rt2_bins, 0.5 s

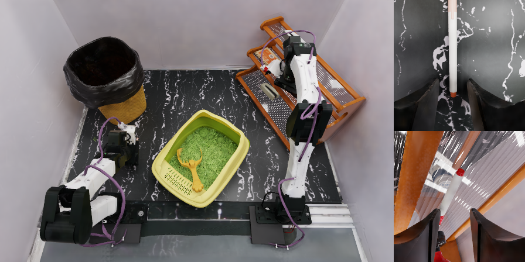R 455 -398 183, 19 -26 -95, 76 -57 31, 38. L 231 289 18, 58 -4 -82, -7 -100 0, 37. Camera -185 3 956, 50 1 -86, 1 -100 -1

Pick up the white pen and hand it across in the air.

0 127 126 128 127 128 127 187 128 128 128 128 128 128 148
